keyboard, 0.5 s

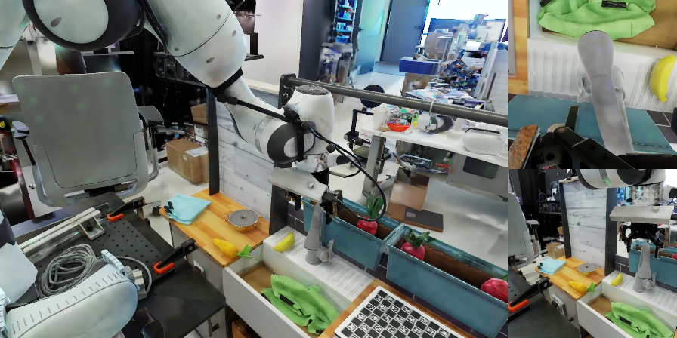R 154 480 676, 11 99 13, -77 0 64, 84. Camera 663, 0 45 89, 100 0 0

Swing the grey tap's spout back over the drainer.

> a36 w29 i3 e17 j1 x1
